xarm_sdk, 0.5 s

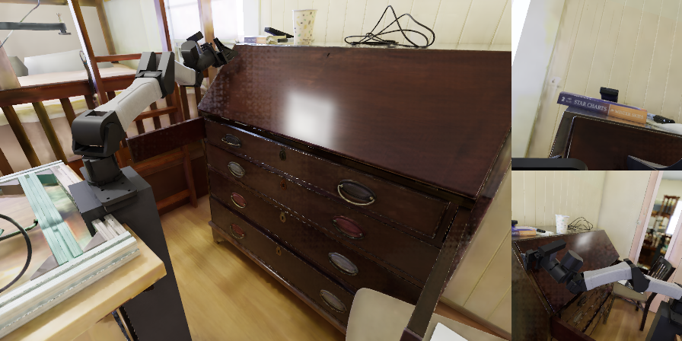R 645 352 213, 91 1 41, -8 -98 20, 74. Camera -76 -588 303, 59 65 -49, 73 -68 -2
arm.set_servo_cartesian([644.9, 351.7, 212.8, 26.4, -62.7, 151.4])
arm.set_gripper_position(850)

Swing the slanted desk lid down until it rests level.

arm.set_servo_cartesian([639.2, 324.2, 235.6, 27.0, -61.8, 148.4])
